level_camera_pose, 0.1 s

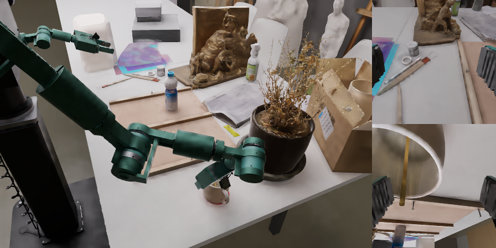R 80 703 625, -29 87 41, -81 0 -58, 80. L -384 548 1355, 84 40 37, 40 1 -92, 80. Camera 806, 0 60 80, 100 -1 0
R520676406471587541419500442080 L404637589584540537540501408080

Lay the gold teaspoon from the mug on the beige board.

R520672406470587540419500441080
